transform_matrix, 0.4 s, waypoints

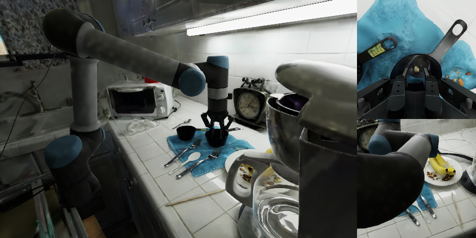R 538 -207 53, -1 0 -100, 53 -85 0, 26. Camera 68 -681 402, 48 79 -39, 83 -55 -8
matrix: 0.847 0.531 -0.005 0.538 0.531 -0.847 0.002 -0.207 -0.003 -0.004 -1.000 0.053; gripper: 0.026

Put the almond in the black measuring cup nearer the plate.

matrix: 0.847 0.531 -0.001 0.538 0.531 -0.847 -0.001 -0.207 -0.002 0.000 -1.000 0.084
